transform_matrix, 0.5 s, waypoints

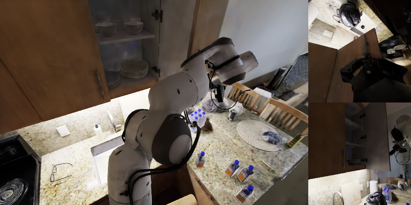R 455 -422 748, 52 48 -70, -69 73 -1, 13. Camera -94 -19 1199, 73 -29 -62, -36 -93 1
matrix: -0.508 -0.686 0.521 0.455 -0.488 0.728 0.481 -0.422 -0.710 -0.010 -0.704 0.748; gripper: 0.013

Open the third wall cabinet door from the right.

matrix: -0.536 -0.665 0.520 0.460 -0.478 0.747 0.463 -0.428 -0.696 0.000 -0.718 0.746; gripper: 0.000
